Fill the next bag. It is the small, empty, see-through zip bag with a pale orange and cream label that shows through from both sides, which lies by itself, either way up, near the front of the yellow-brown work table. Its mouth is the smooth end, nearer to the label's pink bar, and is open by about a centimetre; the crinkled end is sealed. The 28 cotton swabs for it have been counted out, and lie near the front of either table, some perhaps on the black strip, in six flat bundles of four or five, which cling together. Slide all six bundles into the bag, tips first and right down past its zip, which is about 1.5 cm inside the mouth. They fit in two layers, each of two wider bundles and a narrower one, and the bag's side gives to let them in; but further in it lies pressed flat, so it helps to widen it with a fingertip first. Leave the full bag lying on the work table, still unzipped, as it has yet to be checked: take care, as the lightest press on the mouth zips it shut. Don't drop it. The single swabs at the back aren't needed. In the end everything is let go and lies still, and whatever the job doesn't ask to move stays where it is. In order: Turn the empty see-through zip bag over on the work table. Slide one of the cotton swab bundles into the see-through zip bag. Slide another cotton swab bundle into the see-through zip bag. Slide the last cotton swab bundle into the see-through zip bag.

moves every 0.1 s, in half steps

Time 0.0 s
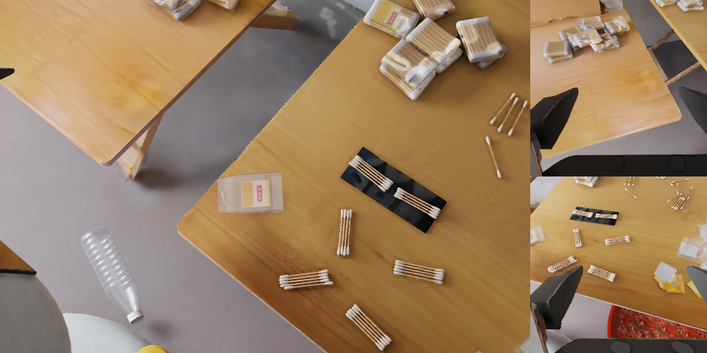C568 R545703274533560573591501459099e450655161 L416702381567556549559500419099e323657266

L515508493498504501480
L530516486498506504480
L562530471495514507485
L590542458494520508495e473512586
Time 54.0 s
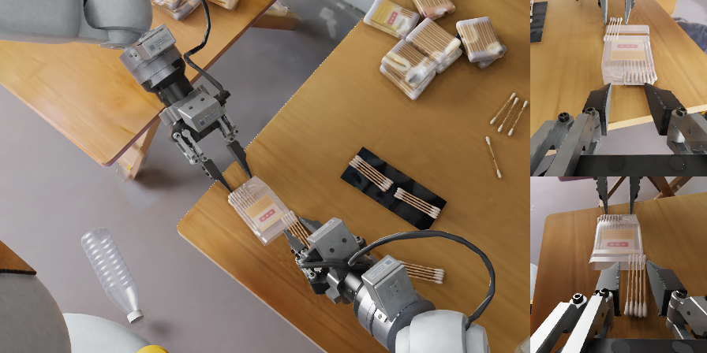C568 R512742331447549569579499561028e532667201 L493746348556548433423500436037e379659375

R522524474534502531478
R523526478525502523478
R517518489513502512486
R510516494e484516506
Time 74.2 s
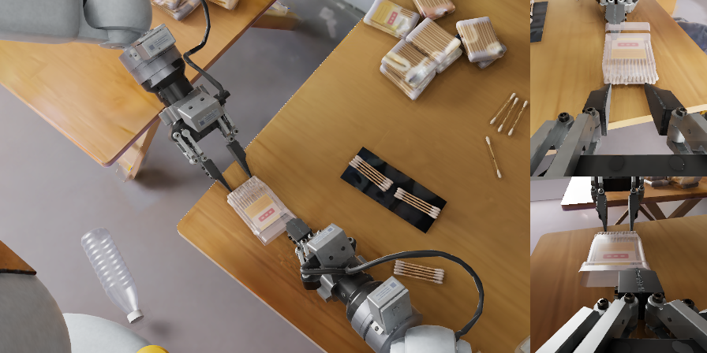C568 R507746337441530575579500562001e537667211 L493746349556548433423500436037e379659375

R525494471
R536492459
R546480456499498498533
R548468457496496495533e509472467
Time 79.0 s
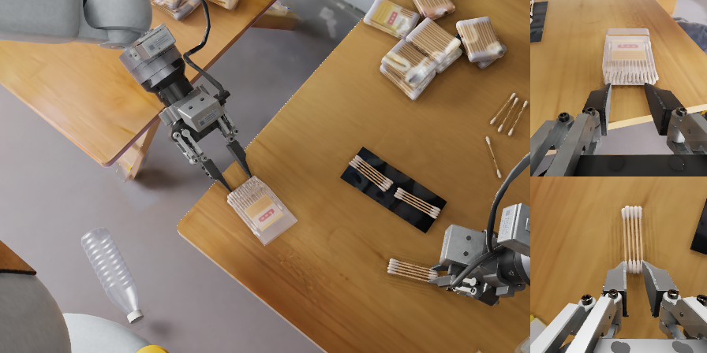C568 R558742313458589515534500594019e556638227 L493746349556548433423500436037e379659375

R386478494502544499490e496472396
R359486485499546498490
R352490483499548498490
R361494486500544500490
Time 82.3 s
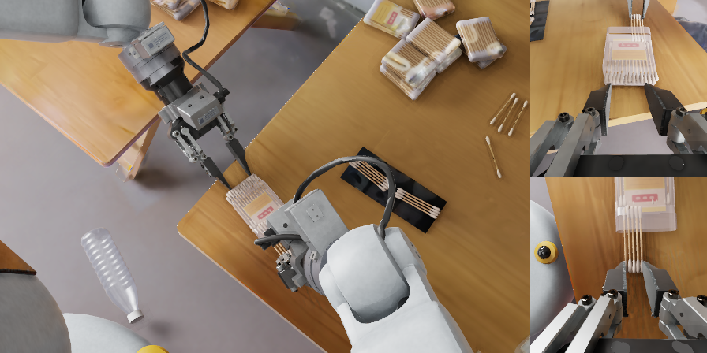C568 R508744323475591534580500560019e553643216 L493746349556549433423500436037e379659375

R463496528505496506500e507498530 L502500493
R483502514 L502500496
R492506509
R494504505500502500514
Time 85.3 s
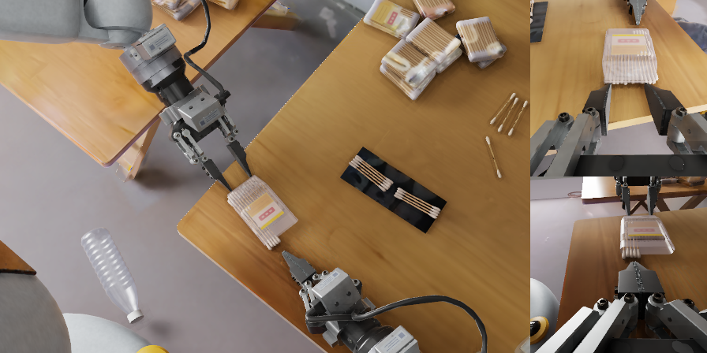C568 R508745323440530575578500563002e544656208 L493746349556548433423500436037e380659375

R495502512
R488502520
R484502524
R483500520e486522499
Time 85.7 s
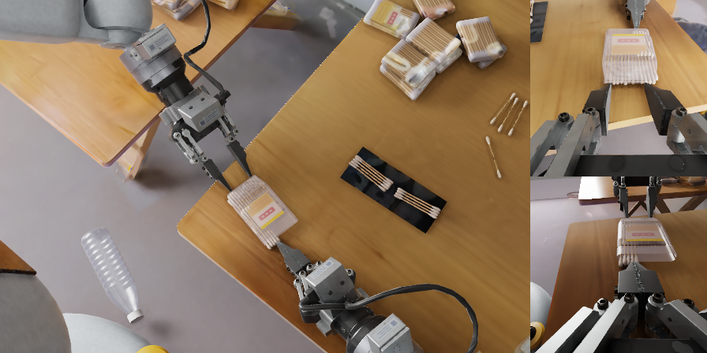C568 R506746327440530575578500563002e544657210 L493746349556548433423500436037e380659375

R486498514e484520493
R498496504
R506496495
R508498491
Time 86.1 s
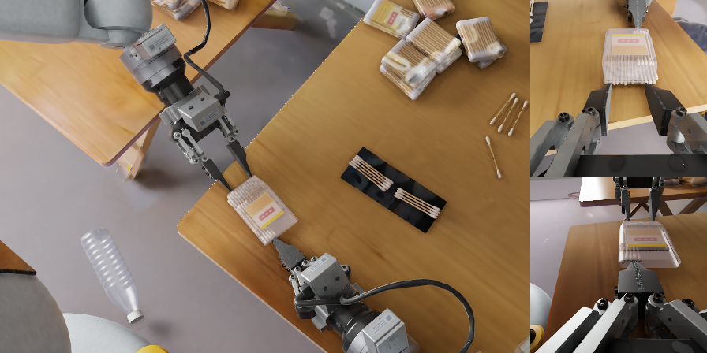C568 R505746328440529574578500563002e542659209 L493746349556548433423500436037e380659375

R511500488
R508500494e493506488
R506500495e492506491
R504500499
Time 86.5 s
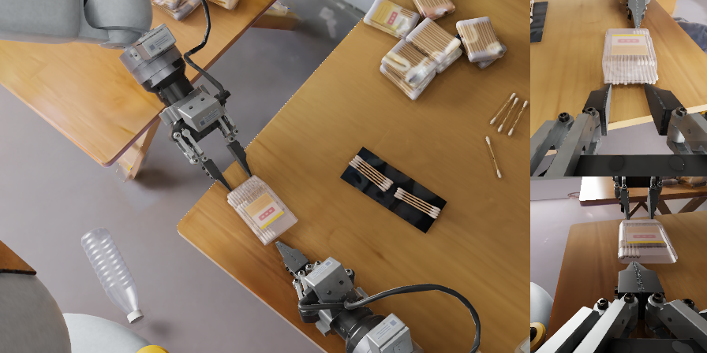C568 R506745327440529575578500563002e541660207 L493746349556548433423500436037e380659375

hold
hold
R498500504
R494500508
R486500517
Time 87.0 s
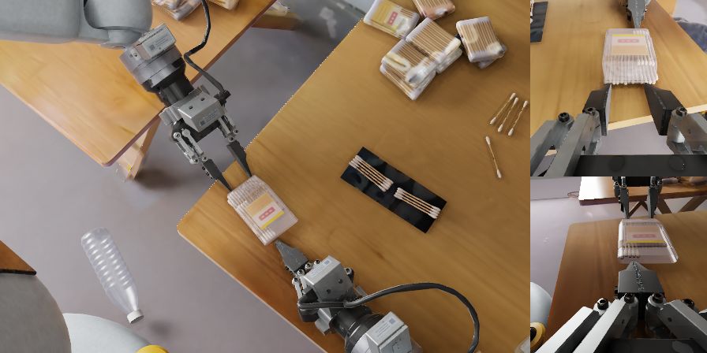C568 R505746327440530574578500563002e541660208 L493746349556548433423500436037e380659375

R480498522
R477494525
R478494524e486520502
R483496520e484520500
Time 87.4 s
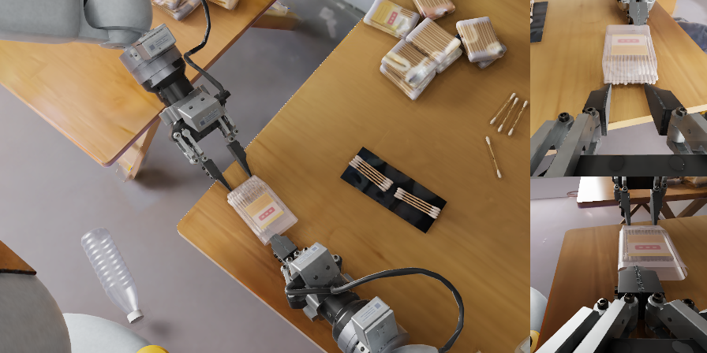C568 R501746332440530574578500563002e540663209 L493746349556548433423500436037e380659375

R488496513
R495496507
R497498503
hold
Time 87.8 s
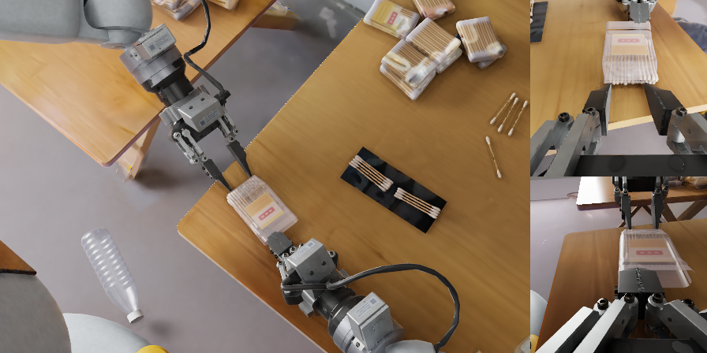C568 R500745333440530574578500563002e539663209 L493746349556548433423500436037e380659375

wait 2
R503498495
R510496487
R527492470
R539490457
R551480458496498498533
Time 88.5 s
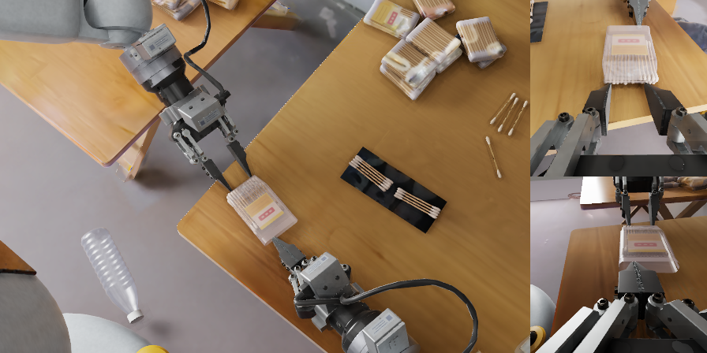C568 R505744326440530574578500563006e540660206 L493746349556548433423500436037e380659375

R556468464493496495533e506470466
R586464493486492486523e515472490
R607472512479486478507
R632478533477482472500
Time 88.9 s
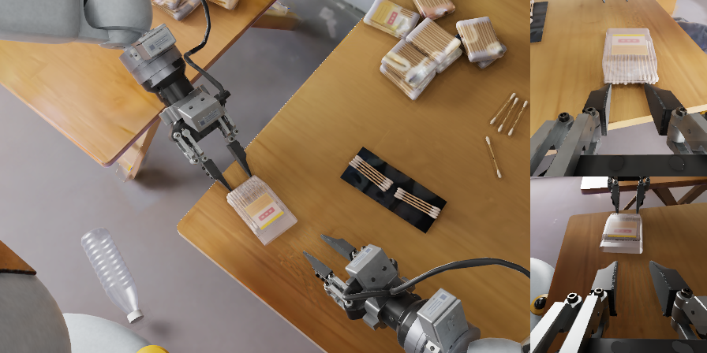C568 R522739324437546563571501570034e544655207 L493746349556548433423500436037e380659375

R643490537473480468500
R643494539475480467500
R643494539475480467500
R639496535475482467500
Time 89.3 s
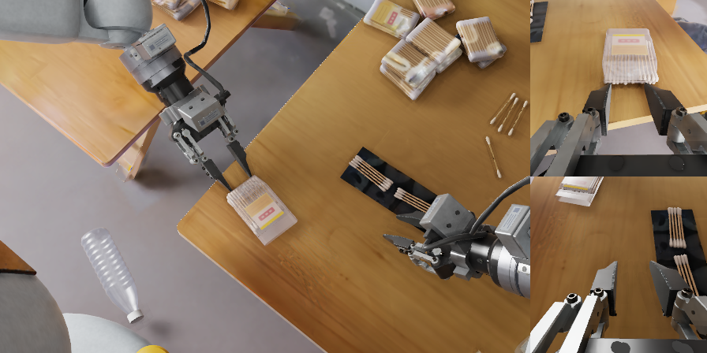C568 R549738331442570541558500581034e551651227 L493746349556548433423500436037e380659375

R635494536477484467500
R600496523484488474500
R568496516490494482500
R534504500494498492500
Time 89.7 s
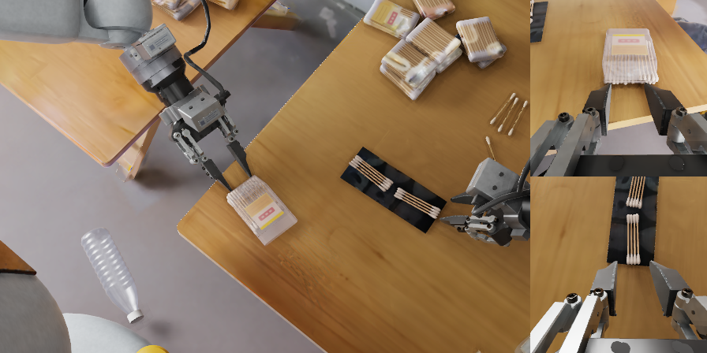C568 R566737336452583529552500586034e553647244 L493746349556548433423500436037e380659375

R513502500
R505502496
hold
hold
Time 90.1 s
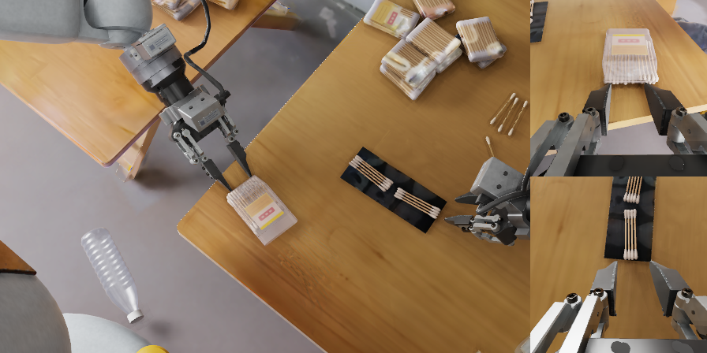C568 R567738336452583529552500586034e552647246 L493746349556548433423500436037e380659375

hold
R496506501
R491512505
R484524509
R479534510
R481534505
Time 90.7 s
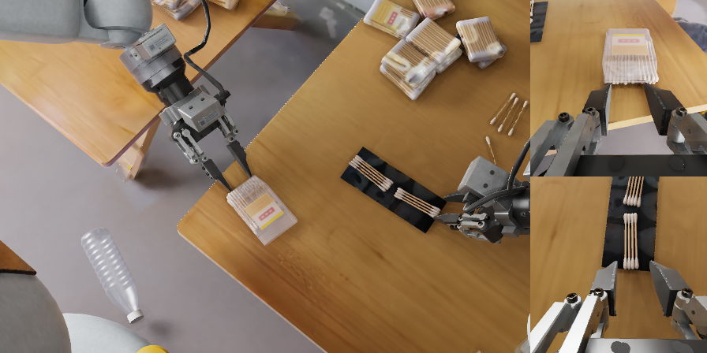C568 R564742338452583529552500586034e551648247 L493746349556548433423500436037e380659375

R485530504e497500513
R493522504e501494510
R499514498
R502504499500500500475
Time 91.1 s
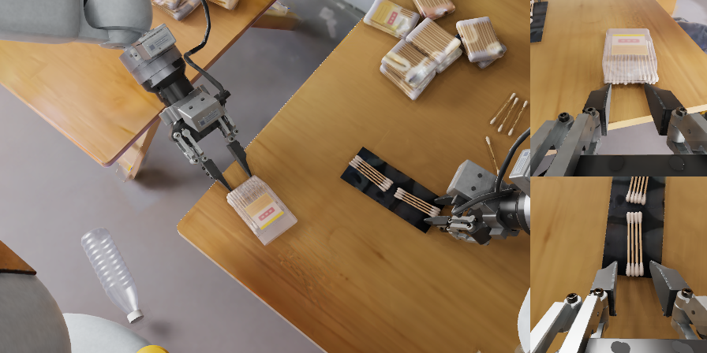C568 R562746338452583529552500586030e551648249 L493746349556548433423500436037e380659375

R501500502500500500475
R501500502500500500483
hold
hold
